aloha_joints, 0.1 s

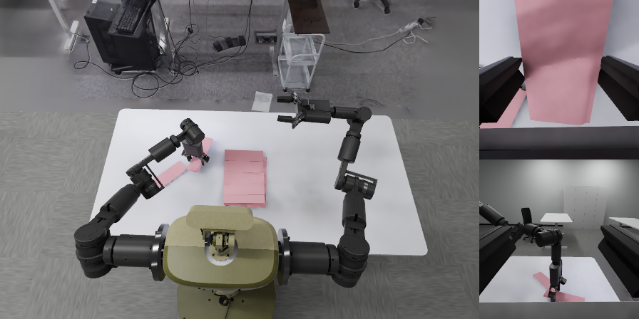R joints -32 72 97 -51 102 106 -70, 541 -178 506, 0 100 4, 100 0 4, 76. L joints -144 -99 146 -52 -39 92 -32, 533 182 44, 0 -1 -100, -28 -96 1, 66. Camera -142 -41 1379, 46 0 -89, 4 -100 2
[-2.505, -1.733, 2.552, -0.901, -0.675, 1.606, -0.557, 0.85, -0.557, 1.258, 1.700, -0.882, 1.783, 1.851, -1.225, 0.99]

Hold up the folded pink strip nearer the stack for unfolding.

[-2.501, -1.728, 2.543, -0.932, -0.674, 1.613, -0.636, 0.82, -0.557, 1.258, 1.700, -0.882, 1.783, 1.851, -1.225, 1.00]
